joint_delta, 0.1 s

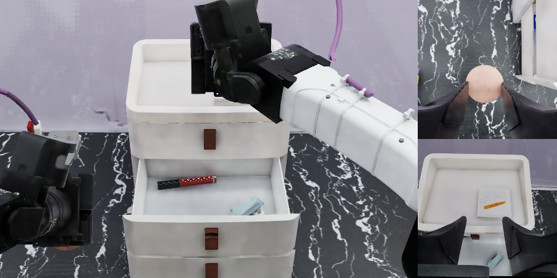R joints 39 112 114 -25 35 14, 482 -30 316, 95 2 -31, 2 -100 1, 61. L joints -22 72 48 -19 -17 -15, 329 214 132, 76 0 -66, 1 -100 0, 53. Camera -241 5 737, 80 -1 -60, 0 -100 1

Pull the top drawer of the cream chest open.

R565415318578569556493 L500500500500500500495
